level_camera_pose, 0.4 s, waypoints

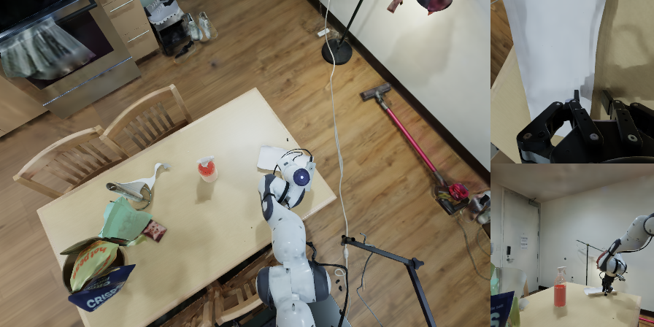R 195 1383 377, -7 95 31, -23 29 -93, 40. Camera 1406, 0 96 29, 100 0 0
R549846344493595531477529407040

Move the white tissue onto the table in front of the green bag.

R548846344494595530477528407040
